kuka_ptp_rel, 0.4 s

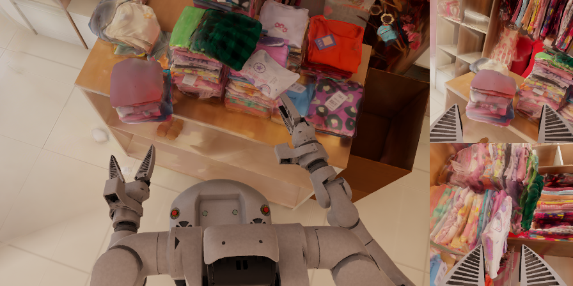R joints -122 -42 8 -147 -59 -14 13, 470 -193 287, 94 27 -22, 21 7 97, 53. L joints 168 17 -16 -167 -36 -5 14, 306 278 316, 94 3 -34, 13 -95 27, 119. Camera -49 48 1365, 34 -1 -94, -4 -100 0

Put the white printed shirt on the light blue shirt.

R: PTP_REL {A1 8.63, A2 2.07, A3 -8.19, A4 10.01, A5 -2.62, A6 2.07, A7 -8.63}
R: GRIP(52.8)
